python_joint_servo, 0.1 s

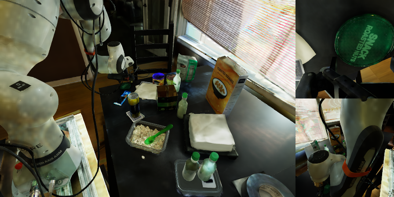R joints 40 48 3 -112 -11 176 7, 471 462 12, 19 20 -96, -72 69 0, 87. Camera 151 -395 629, 39 65 -65, 85 -52 -1
arm.servo_j([0.697, 0.831, 0.051, -1.957, -0.191, 3.065, 0.124])
arm.gripper.move(0.087)

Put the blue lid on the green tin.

arm.servo_j([0.691, 0.804, 0.062, -1.934, -0.183, 3.011, 0.126])
arm.gripper.move(0.088)
